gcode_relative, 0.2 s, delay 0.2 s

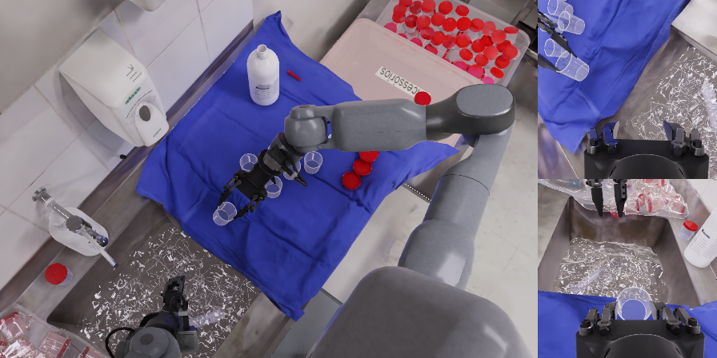R 426 -171 391, 22 71 -67, 96 -3 28, 47. L 384 38 402, 27 -44 -85, -56 65 -51, 66. Camera 148 26 1498, 21 -28 -94, -80 -60 0

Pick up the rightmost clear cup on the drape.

T1 G91 G1 X-3.4 Y11.7 Z-1.2 A1.5 B-0.2 C0.3 S45.5
T2 G91 G1 X0.0 Y0.0 Z0.0 A0.0 B0.0 C0.0 S66.3
